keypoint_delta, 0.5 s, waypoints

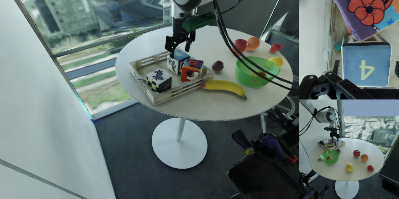R 116 360 618, 2 100 -2, -84 0 -54, 88. Camera 449, -5 73 68, 100 7 0

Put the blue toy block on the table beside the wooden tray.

R499530503495502505497500502
